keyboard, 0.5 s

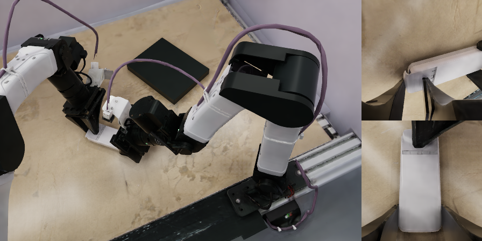R -156 710 365, -78 55 29, 34 -2 94, 54. L -254 706 406, 30 95 -12, 90 -32 -30, 27. Camera 731, -1 86 52, 100 1 0

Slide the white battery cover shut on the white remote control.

R> x41 L> d8 r4 s4 k2 l4 x1
